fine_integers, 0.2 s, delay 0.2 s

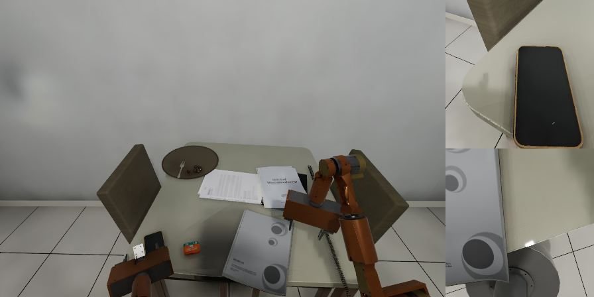R 503 -270 150, 8 -3 -100, -41 -91 0, 83. L 465 261 111, 79 33 -51, 39 -92 0, 84. Base. Head 0 32. Camera 66 3 760, 84 -1 -54, -2 -100 -1
50286,-27014,15000,30514,-6606,1315,8344,46470,26062,11088,-25176,-5151,-14422,8361,0,0,0,-1,5562

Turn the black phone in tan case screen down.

50256,-27008,14996,30511,-6613,1307,8344,46458,26044,11081,-25199,-5152,-14414,8360,1256,-18,0,0,5559
